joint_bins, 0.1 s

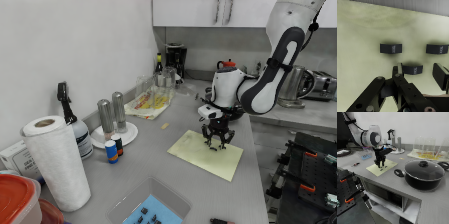R joints -11 28 15 -139 -33 163 -70, 455 71 24, -2 -2 -100, -97 -23 2, 48. Camera 259 645 495, 56 -69 -47, -77 -63 1

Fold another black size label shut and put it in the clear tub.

128 128 128 128 128 128 128 140
